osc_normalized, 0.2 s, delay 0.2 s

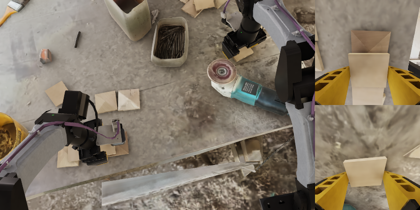R 504 -282 14, 6 6 -100, 32 -95 -4, 68. L 271 203 21, 5 -20 -98, -100 -1 -5, 68. Camera -7 -7 849, 41 3 -91, -17 -98 -11

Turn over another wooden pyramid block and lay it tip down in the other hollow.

[-0.004, -0.004, 0.105, 0.000, 0.000, 0.000, 0.42, 0.000, -0.002, 0.015, 0.000, 0.000, -0.011, -0.99]
